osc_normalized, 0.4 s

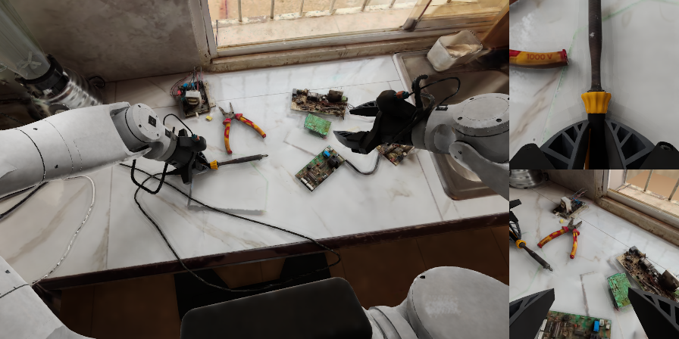R 383 -263 192, 59 50 -64, 65 -76 0, 69. L 423 81 16, -1 -44 -90, -100 1 0, 19. Camera 97 6 733, 37 -7 -92, -19 -98 0

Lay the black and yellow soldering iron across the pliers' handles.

[0.000, 0.000, 0.000, 0.000, 0.000, 0.000, -0.55, 0.000, 0.000, 0.074, 0.000, 0.000, 0.000, 1.00]
